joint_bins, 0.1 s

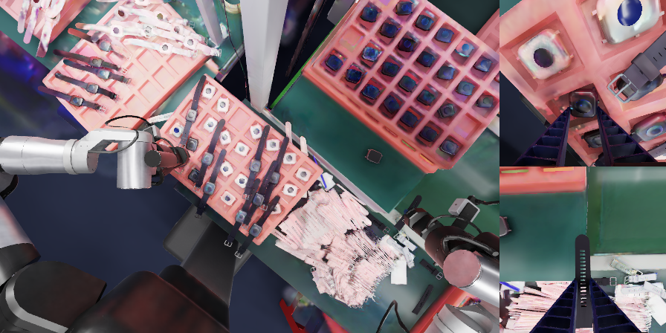R joints -59 -49 26 -64 -56 84 -76, 534 -344 156, 32 0 -95, 0 -100 1, 18. L joints -12 77 -38 -128 59 71 -26, 206 293 44, 0 -1 -100, 90 -44 1, 36. Camera 369 115 801, -3 -2 -100, 63 -78 -1

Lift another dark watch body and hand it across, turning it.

127 130 129 129 131 126 131 13 128 128 128 128 128 128 128 57
